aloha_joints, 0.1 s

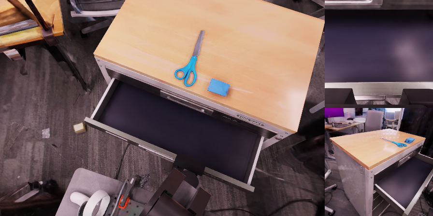R joints -9 115 9 66 -9 -8, 279 -25 -176, 77 3 -64, 5 -100 1, 20. Camera 148 1 763, 31 16 -94, 45 -89 0
[-0.163, 2.001, 0.156, 1.144, -0.158, -0.144, 0.27]

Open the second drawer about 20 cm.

[-0.162, 1.978, 0.152, 1.139, -0.178, -0.140, 0.12]
